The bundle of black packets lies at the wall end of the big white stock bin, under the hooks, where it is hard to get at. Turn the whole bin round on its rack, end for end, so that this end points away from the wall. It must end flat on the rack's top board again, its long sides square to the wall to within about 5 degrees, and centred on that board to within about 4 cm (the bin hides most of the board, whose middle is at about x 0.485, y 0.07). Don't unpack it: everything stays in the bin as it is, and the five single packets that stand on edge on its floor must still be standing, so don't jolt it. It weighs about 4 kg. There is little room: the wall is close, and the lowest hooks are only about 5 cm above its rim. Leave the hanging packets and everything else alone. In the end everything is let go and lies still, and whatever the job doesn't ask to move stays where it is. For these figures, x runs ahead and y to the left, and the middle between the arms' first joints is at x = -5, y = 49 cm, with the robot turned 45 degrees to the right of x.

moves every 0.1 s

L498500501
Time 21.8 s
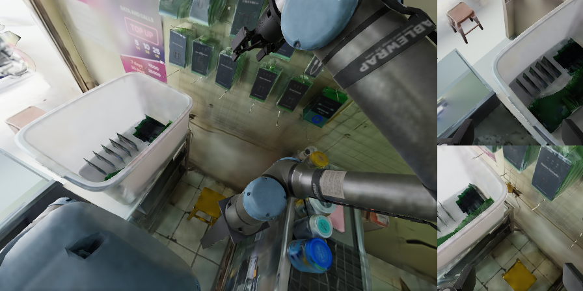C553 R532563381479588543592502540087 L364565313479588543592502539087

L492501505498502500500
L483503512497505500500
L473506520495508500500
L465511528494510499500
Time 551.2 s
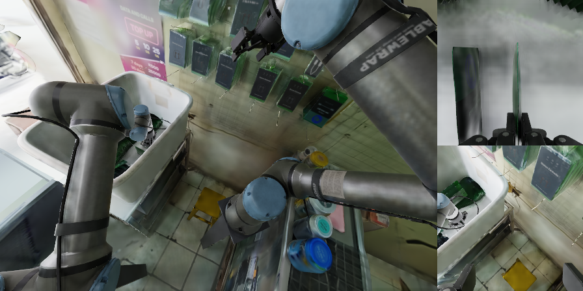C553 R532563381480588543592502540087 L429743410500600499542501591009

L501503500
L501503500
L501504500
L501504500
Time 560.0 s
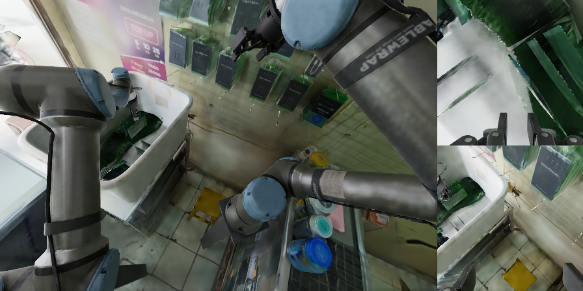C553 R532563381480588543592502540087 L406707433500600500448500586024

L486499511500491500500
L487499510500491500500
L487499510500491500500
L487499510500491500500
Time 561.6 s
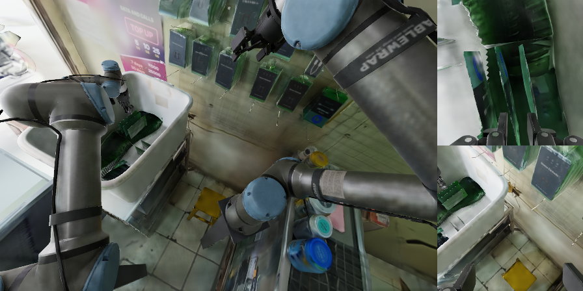C553 R532563381480588543592502540087 L390709447500600499418500558024

L491507504500493500500
L493507504500494500500
L493507503500495500500
L493506503500496500500
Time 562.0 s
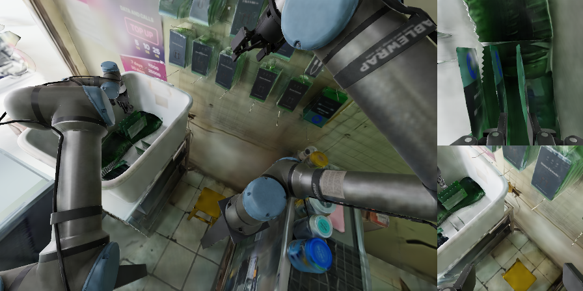C553 R532563381480588543592502540087 L388711448500600499415500552024

L493505503500496500500
L494504502500496500500
L495504502500497500500
L496504501500497500500
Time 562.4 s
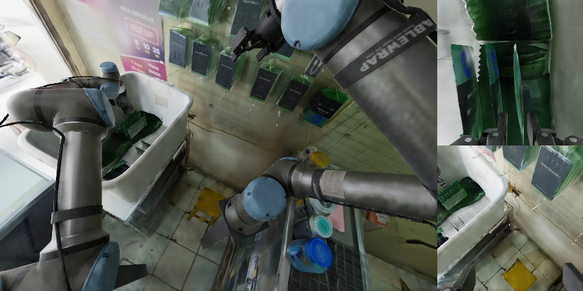C553 R532563381480588543592502540087 L386712449500600500412500548024

L497505501
L498505500500497500500
L497504501
L497503500500497500500
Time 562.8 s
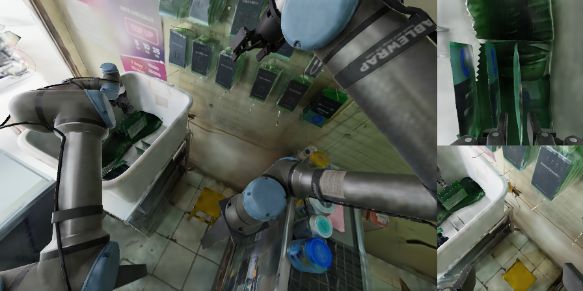C553 R532563381480588543592502540087 L386714449500600500411500546024

L497503500
L498504500
L498504500500499500500
L498503500500498500500
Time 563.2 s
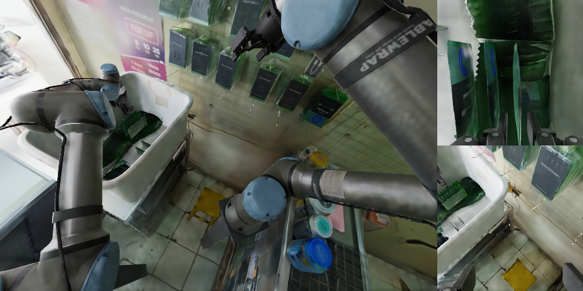C553 R532563381480588543592502540087 L385715450500600499410500544024

L498503500
L498504500500498500500
L498504500
L497503500
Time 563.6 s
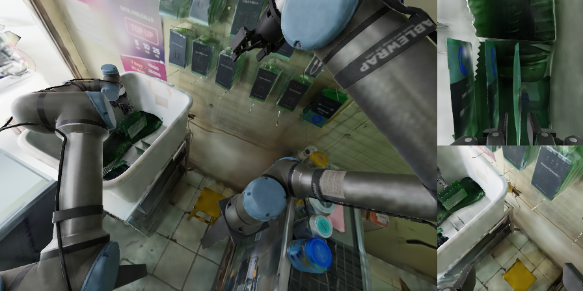C553 R532563381480588543592502540087 L385716450500600499410500543024

L498503500500498500500
L498503500
L498502500
L498502500
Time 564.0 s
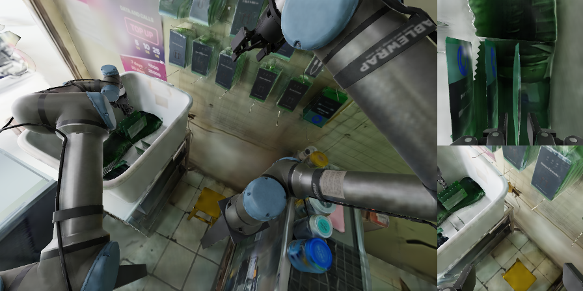C553 R532563381480588543592502540087 L385717450500600499409500541024

L498501500
hold
hold
hold
hold
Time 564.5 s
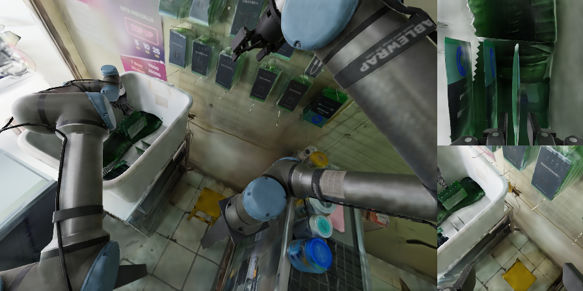C553 R532563381480588543592502540087 L385717450500600499409500541024

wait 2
L500503500
L500506500
L500509500
L500509500
L500508500
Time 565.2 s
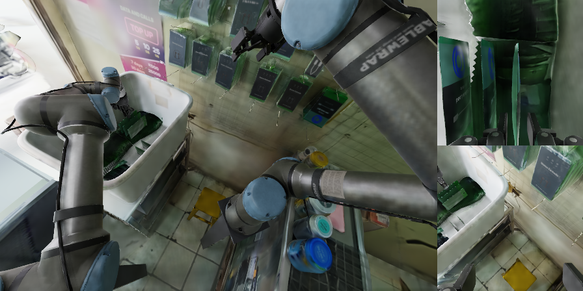C553 R532563381480588543592502540087 L385720450500600499409500541024

L500507500
L500506500
L500506500
L500506500
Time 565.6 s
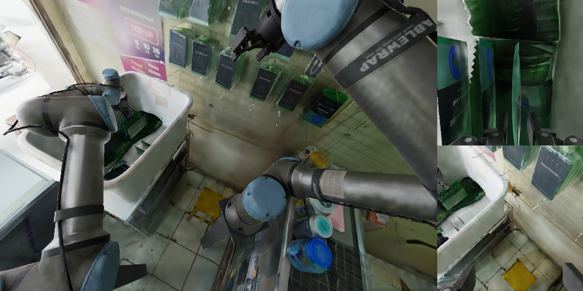C553 R532563381480588543592502540087 L385722450500600499409500541024

L499505500
L499505500
L500504500
L500503500
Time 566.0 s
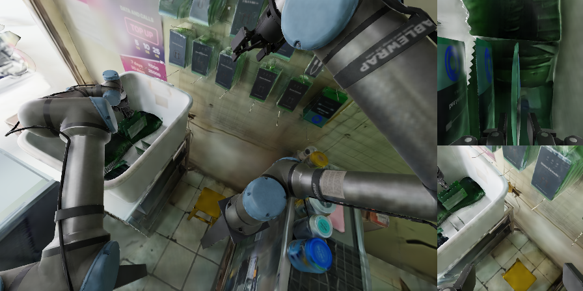C553 R532563381480588543592502540087 L385724450500600499409500541024

L500503500
L500503500
L500503500
L500502500
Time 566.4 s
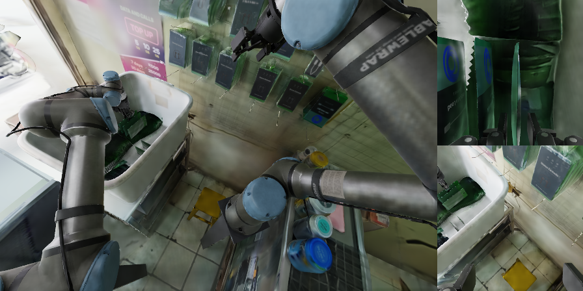C553 R532563381480588543592502540087 L385725449500600499409500541024

L500503500
L500503500
L500503500
L500502500
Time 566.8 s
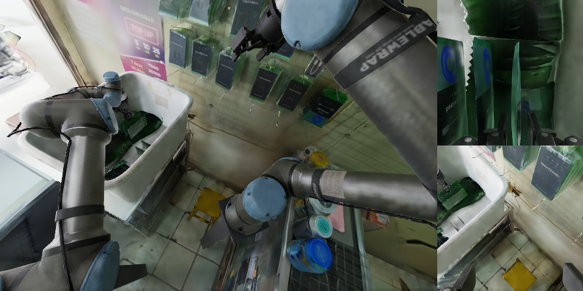C553 R532563381480588543592502540087 L385726449500600499409500541024

L500503501
L500502501
L500502500
L500502499
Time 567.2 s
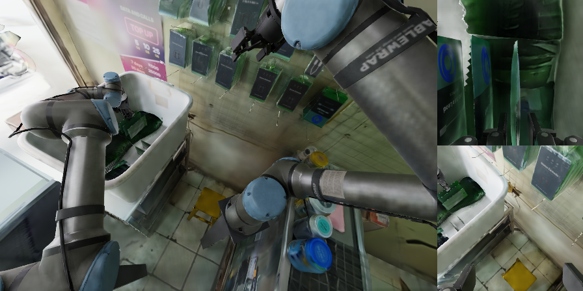C553 R532563381480588543592502540087 L384727450500600500409500541024

L500502499
L500502499500499500491
L500500500500499500491
L500500500500500500492
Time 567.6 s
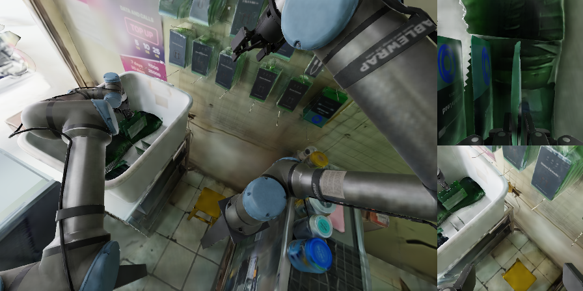C553 R532563381480588543592502540087 L384727450500600500409500540014

L500500500
hold
hold
hold
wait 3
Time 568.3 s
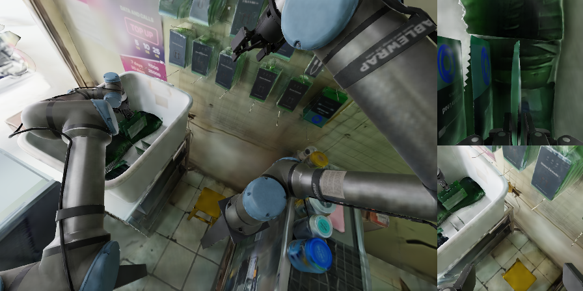C553 R532563381480588543592502540087 L384727450500600500409500541014

L501500499500500500485
L501500500500500500485
L500499500500500500486
L500497502500500500492
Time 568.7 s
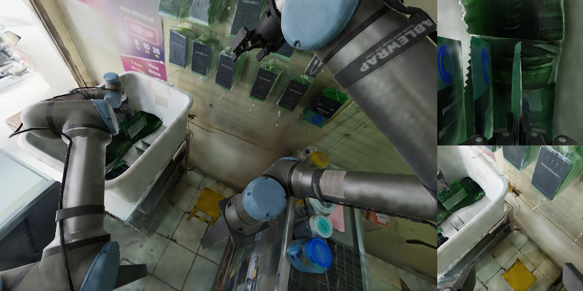C553 R532563381480588543592502540087 L384727450500600499409500541009

L500499500500500500492
L500499501500500500492
hold
hold
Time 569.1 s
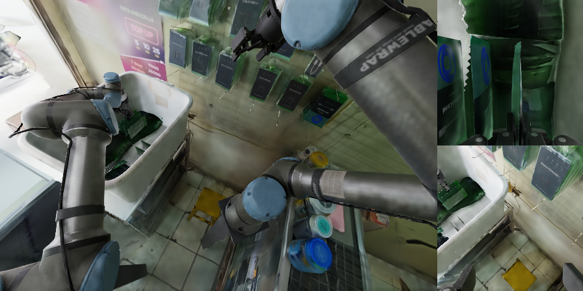C553 R532563381480588543592502540087 L384727450500600500409500541009

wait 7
L500498500
L500496500
L500490500
L500484500
L500480501
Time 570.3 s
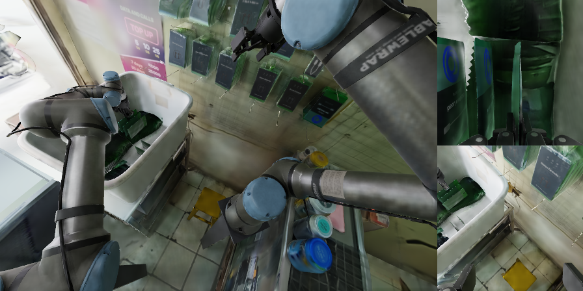C553 R532563381480588543592502540087 L384724449500600499409500541009

L500485501
L500485501
L501483500
L501479501
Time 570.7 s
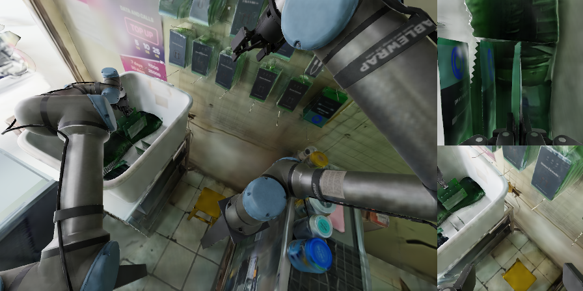C553 R532563381480588543592502540087 L385719449500600499409500541009

L501480501
L501481501
L500486500
L501486500
